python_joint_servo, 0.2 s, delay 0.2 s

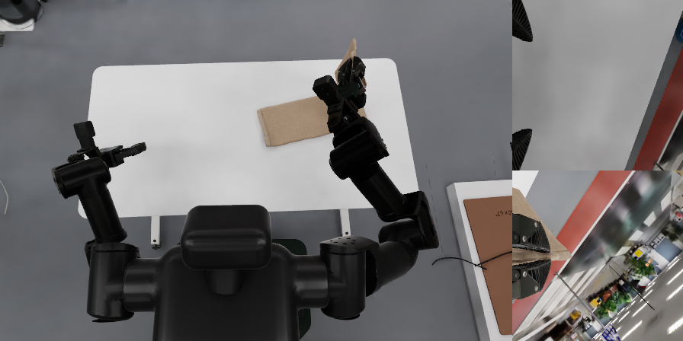R joints -25 -45 16 -133 -21 73 -22, 602 -341 367, 95 -24 -18, -5 -73 68, 9. L joints -11 14 22 -114 -12 88 -57, 468 337 93, 61 -38 -70, -6 -90 43, 94. Camera -22 -47 1281, 31 -2 -95, -2 -100 1
right.servo_j([-0.443, -0.789, 0.273, -2.328, -0.363, 1.272, -0.392])
right.gripper.move(0.009)
left.servo_j([-0.184, 0.238, 0.381, -1.994, -0.206, 1.536, -0.996])
left.gripper.move(0.094)

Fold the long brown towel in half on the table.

right.servo_j([-0.466, -0.722, 0.462, -2.324, -0.278, 1.298, -0.507])
right.gripper.move(0.000)
